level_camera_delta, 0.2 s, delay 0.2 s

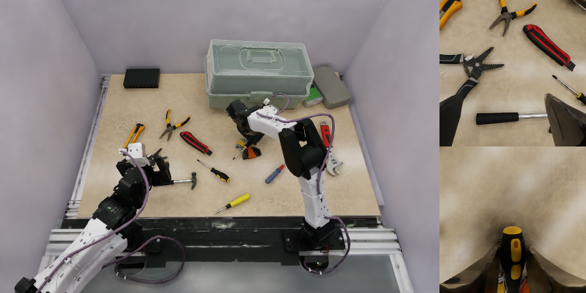R 149 950 569, 42 81 41, 70 -1 -71, 26. L -226 831 385, 3 38 93, 98 -21 5, 92. Camera 972, 0 88 48, 100 0 0

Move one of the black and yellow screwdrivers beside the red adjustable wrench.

R545417478502496503474 L500500500
